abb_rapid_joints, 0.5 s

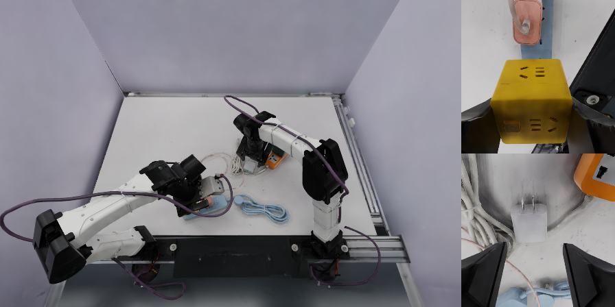R joints 36 117 96 -63 12 61, 326 -77 71, 20 -11 -97, -44 -90 1, 60. L joints -47 69 54 -62 6 24, 134 157 111, 8 -24 -97, -95 -30 0, 60. Camera -112 12 853, 52 0 -86, -1 -100 0
T_ROB_R: MoveAbsJ [35.5,116.8,96.0,-63.4,11.7,61.4], vmax, fine, tool0;
T_ROB_R: g_MoveTo 59.6;
T_ROB_L: MoveAbsJ [-47.3,68.6,54.1,-62.1,6.4,24.4], vmax, fine, tool0;
T_ROB_L: g_MoveTo 59.9;

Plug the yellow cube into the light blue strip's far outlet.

T_ROB_R: MoveAbsJ [35.5,117.1,95.9,-63.0,13.1,61.4], vmax, fine, tool0;
T_ROB_R: g_MoveTo 59.3;
T_ROB_L: MoveAbsJ [-46.9,68.5,53.9,-63.3,7.2,24.1], vmax, fine, tool0;
T_ROB_L: g_MoveTo 19.5;
